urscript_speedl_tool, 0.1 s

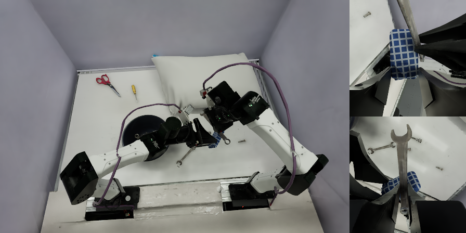R 160 708 330, -21 92 32, 83 0 56, 14. L 135 739 286, 92 28 26, 32 -94 -14, 51. Camera 969, -1 88 47, 100 1 0

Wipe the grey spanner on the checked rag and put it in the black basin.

speedl(in_tool([0.000, 0.000, 0.000, 0.00, 0.00, 0.00]), a=5) # right
rq_move(255) # right
speedl(in_tool([0.132, -0.039, -0.023, 0.06, 0.28, -0.07]), a=5) # left
rq_move(220) # left
